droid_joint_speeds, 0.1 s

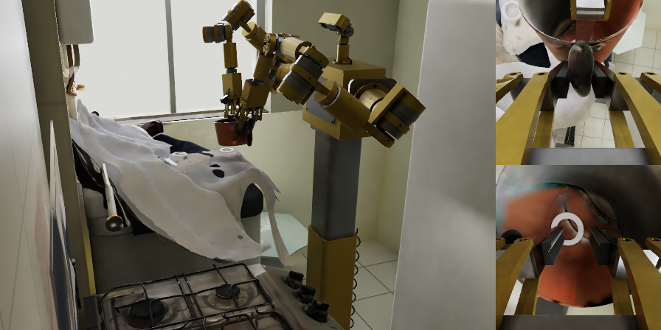R joints 38 89 -28 -61 140 78 55, 350 -73 309, 1 22 -98, 18 -96 -21, 37. L joints -38 80 7 -91 -121 66 -14, 341 1 334, 8 -44 -90, -99 -17 0, 25. Camera 936 1678 854, -32 -88 -34, -94 34 0

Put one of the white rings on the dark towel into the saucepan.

[0.02, 0.00, 0.02, 0.03, 0.02, 0.04, -0.02, 0.58, 0.00, 0.00, 0.00, 0.00, 0.00, 0.00, 0.00, 1.00]
